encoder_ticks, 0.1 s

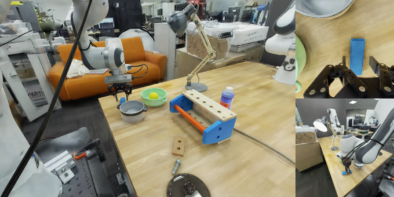R joints 30 39 13 -115 -17 152 -8, 424 407 24, -1 -1 -100, -88 48 0, 58. Camera 161 -336 451, 45 75 -49, 84 -53 -5
2392,2487,2193,734,1857,3782,1962,58

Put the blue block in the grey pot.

2394,2499,2189,737,1854,3790,1964,58
